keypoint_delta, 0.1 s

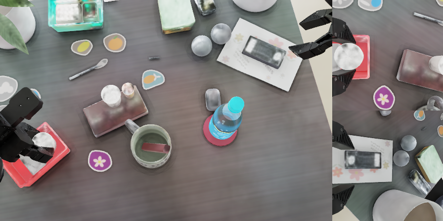R 332 848 423, -45 87 22, 45 0 89, 69. L -304 895 163, 13 99 11, 67 0 -74, 49. Camera 967, 0 96 27, 100 0 0

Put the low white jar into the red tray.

R500500500502500504498500496 L501509500470500532529500468
